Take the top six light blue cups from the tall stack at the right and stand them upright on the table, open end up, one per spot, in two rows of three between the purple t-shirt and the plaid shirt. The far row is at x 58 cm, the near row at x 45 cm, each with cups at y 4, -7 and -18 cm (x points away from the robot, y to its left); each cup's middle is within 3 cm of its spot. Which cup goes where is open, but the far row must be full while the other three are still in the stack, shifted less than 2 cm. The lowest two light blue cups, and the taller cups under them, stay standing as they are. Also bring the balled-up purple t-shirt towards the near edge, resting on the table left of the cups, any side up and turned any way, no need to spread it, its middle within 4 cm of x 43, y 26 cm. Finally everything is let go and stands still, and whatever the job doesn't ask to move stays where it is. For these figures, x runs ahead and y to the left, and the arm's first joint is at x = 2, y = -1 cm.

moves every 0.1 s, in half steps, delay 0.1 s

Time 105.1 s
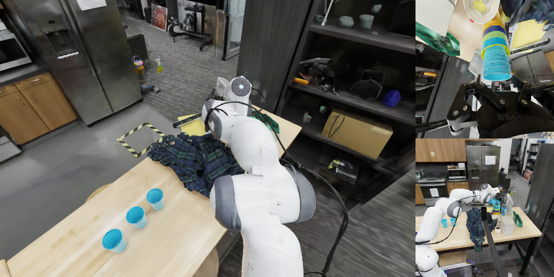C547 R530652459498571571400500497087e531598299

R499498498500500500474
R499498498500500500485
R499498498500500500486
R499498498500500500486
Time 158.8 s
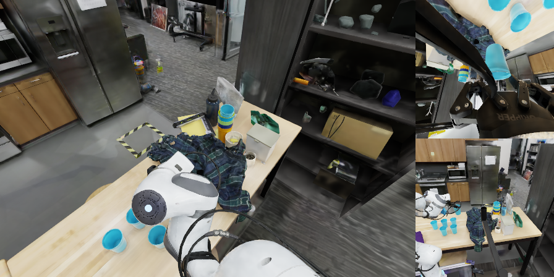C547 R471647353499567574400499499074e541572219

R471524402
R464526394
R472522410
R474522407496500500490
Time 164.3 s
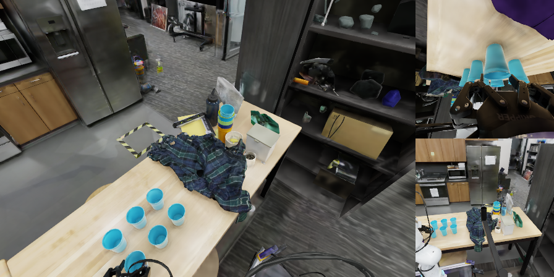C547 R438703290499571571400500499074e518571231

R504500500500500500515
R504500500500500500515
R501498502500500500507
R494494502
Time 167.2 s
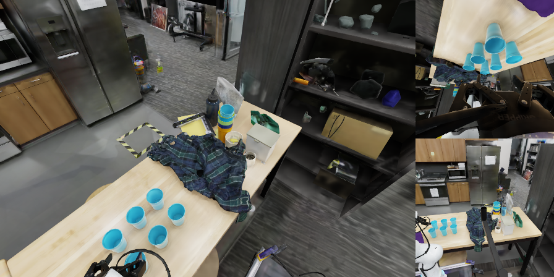C547 R439676290499571570400500498088e539574210

hold
hold
hold
hold
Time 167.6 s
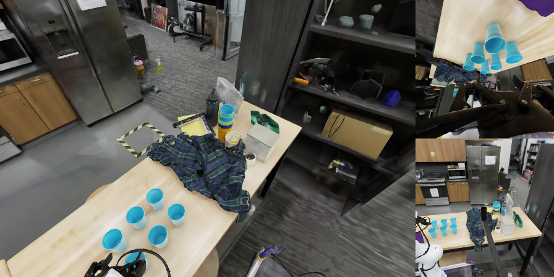C547 R439676290499571571400500498088e539574210

hold
hold
hold
hold
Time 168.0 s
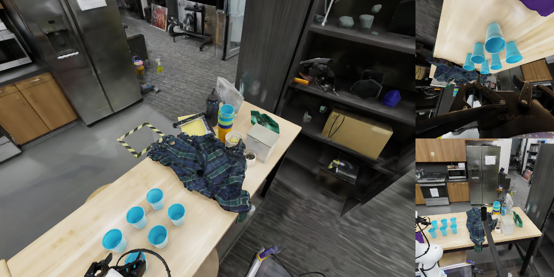C547 R439676290499571571400500498088e539574210

hold
hold
hold
hold
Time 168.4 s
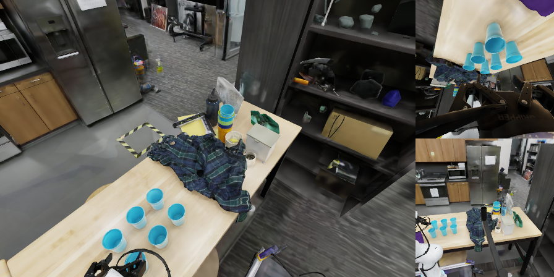C547 R439676290499571571400500498088e539574210

done
